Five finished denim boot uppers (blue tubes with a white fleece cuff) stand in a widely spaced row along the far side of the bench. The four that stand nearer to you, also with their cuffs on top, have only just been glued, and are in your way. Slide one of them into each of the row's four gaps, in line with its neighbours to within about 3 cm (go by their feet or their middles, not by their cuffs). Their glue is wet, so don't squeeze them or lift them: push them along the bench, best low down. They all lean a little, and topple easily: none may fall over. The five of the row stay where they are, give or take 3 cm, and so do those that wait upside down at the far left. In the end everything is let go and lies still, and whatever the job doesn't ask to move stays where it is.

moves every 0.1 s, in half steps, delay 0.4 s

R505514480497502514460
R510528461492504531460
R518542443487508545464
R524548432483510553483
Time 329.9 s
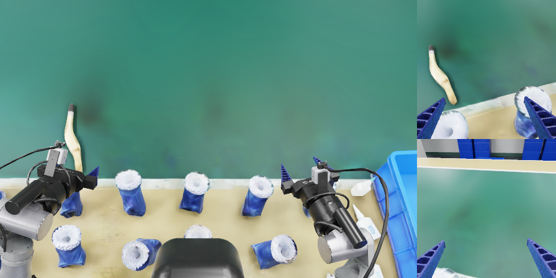C564 R573748356475527593597501525104e592759234 L410751353519560578597500477104e386751255

R528552428477512556493
R528548428475512556500
R526546430475512554500
R526546430473512554500
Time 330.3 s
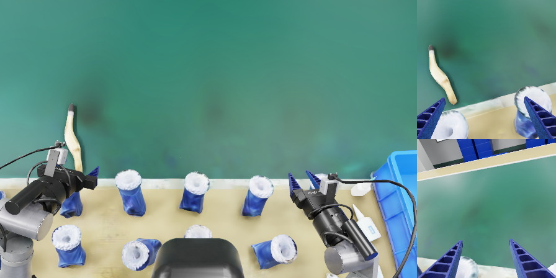C564 R574753347471526592593528522057e587760225 L410751353519560578597500477104e386751255

R524544432469512552500
R524542434467514550500
R520540439467514550500
R518540439465516548500
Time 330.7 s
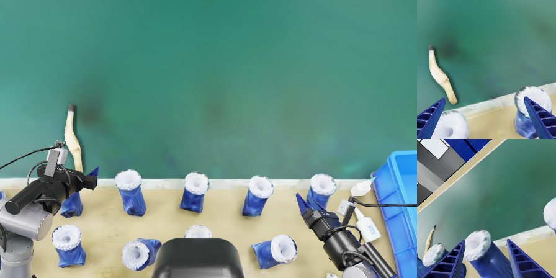C564 R578764330465529589571571505053e581758212 L410751353519560578597500477104e386751255

R516538441463516546500
R512536441463516544500
R510536443463520542500
R509536445461520543500
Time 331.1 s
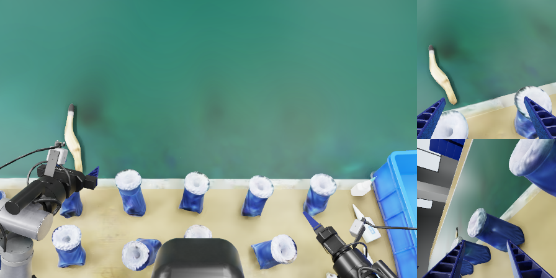C564 R582772317461537585538590478053e580754204 L410751353519560578597500477104e386751255

R503536448459520543500
R501536448458522541500
R495536448458524537500
R493536450458524537500
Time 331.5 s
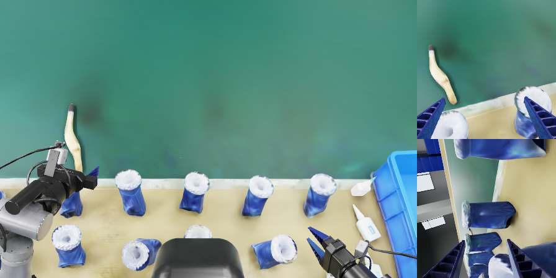C564 R583779306458546578502587450053e580748199 L410751353519560578597500477104e386751255

R487534455458526535500
R485534457458528535500
R479534459460528531500
R475534459458530531500
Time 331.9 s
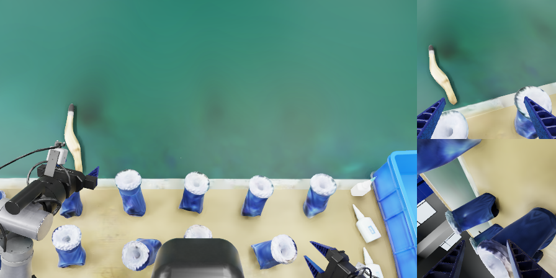C564 R583787295456557570468563429053e580742194 L410751353519560578597500477104e386751255

R470534464458532529500
R466534466460534527500
R458532471460534527500
R454534473460536527500
